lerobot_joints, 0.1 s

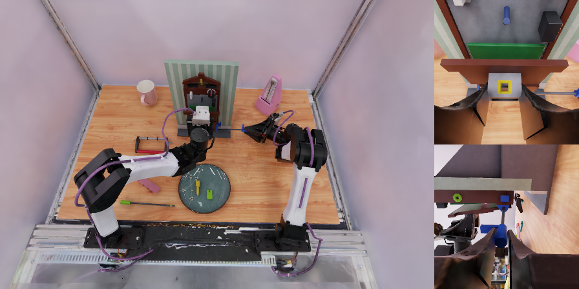R joints -7 136 59 81 -68 93, 444 -193 87, 49 87 0, 0 0 -100, 15. L joints -51 106 63 34 -50 -7, 406 3 193, 99 -1 -11, -1 -100 0, 40. Camera -120 -49 917, 50 -1 -86, 1 -100 2
{"right_j1.pos": -7.4, "right_j2.pos": 136.2, "right_j3.pos": 58.6, "right_j4.pos": 80.8, "right_j5.pos": -67.7, "right_j6.pos": 93.1, "right_grip.pos": 17, "left_j1.pos": -51.2, "left_j2.pos": 105.9, "left_j3.pos": 63.0, "left_j4.pos": 34.3, "left_j5.pos": -50.1, "left_j6.pos": -6.8, "left_grip.pos": 47}

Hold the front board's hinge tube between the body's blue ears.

{"right_j1.pos": -6.1, "right_j2.pos": 135.8, "right_j3.pos": 58.3, "right_j4.pos": 80.5, "right_j5.pos": -66.6, "right_j6.pos": 92.8, "right_grip.pos": 0, "left_j1.pos": -51.2, "left_j2.pos": 105.9, "left_j3.pos": 63.0, "left_j4.pos": 34.3, "left_j5.pos": -50.1, "left_j6.pos": -6.8, "left_grip.pos": 0}
